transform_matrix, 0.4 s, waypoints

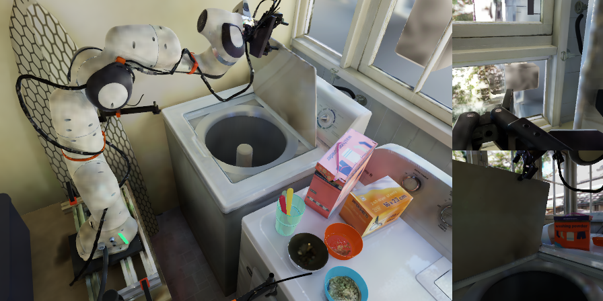R 775 129 440, 94 2 -33, -33 1 -94, 88. Camera 90 -729 899, 33 63 -70, 89 -46 0
matrix: 0.012 -0.333 0.943 0.775 -1.000 0.008 0.016 0.129 -0.013 -0.943 -0.332 0.440; gripper: 0.088

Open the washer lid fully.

matrix: 0.014 -0.326 0.945 0.855 -1.000 -0.008 0.012 0.128 0.003 -0.945 -0.326 0.445
